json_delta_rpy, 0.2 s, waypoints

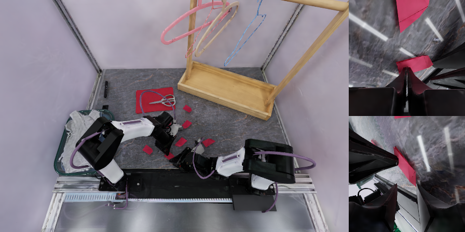R 111 56 22, 46 65 -61, -30 -53 -79, 28. L 157 91 17, -15 -40 -90, -60 -69 41, 0. Camera -99 27 857, 49 4 -87, 3 -100 -3

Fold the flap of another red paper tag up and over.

{"right": {"position": {"x": 3.0, "y": 5.5, "z": 4.8}, "rotation": {"roll": 1.6, "pitch": -0.5, "yaw": -0.5}, "grip": 0.32}, "left": {"position": {"x": 1.7, "y": 3.8, "z": -7.8}, "rotation": {"roll": 1.5, "pitch": -0.7, "yaw": 0.5}}}
